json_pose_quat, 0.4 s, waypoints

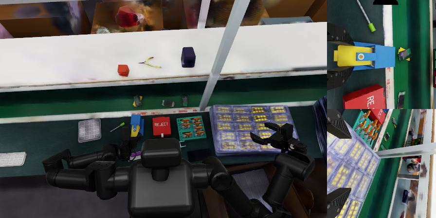R 264 -555 265, 71 39 -59, 47 -88 -3, 108. L 339 175 75, 64 -4 -77, -6 -100 0, 49. Camera -108 -19 1274, 47 -1 -89, -6 -100 -2
{"right": {"position": [0.264, -0.555, 0.265], "rotation": [0.121, -0.866, -0.210, -0.437], "gripper": 0.108}, "left": {"position": [0.339, 0.175, 0.075], "rotation": [0.011, 0.940, -0.027, 0.341], "gripper": 0.049}}

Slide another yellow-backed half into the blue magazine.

{"left": {"position": [0.353, 0.174, 0.075], "rotation": [0.012, 0.939, -0.027, 0.343], "gripper": 0.030}}
